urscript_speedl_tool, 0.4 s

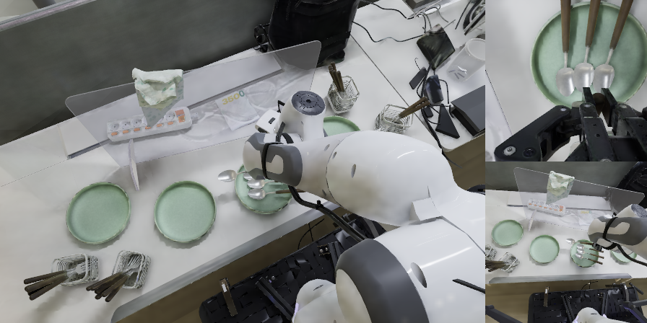R 94 869 349, -11 99 0, 11 1 -99, 15. Camera 1039, 0 92 38, 100 0 0

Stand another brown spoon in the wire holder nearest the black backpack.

speedl(in_tool([0.123, -0.040, -0.058, 0.00, 0.23, -0.09]), a=5)
rq_move(255)
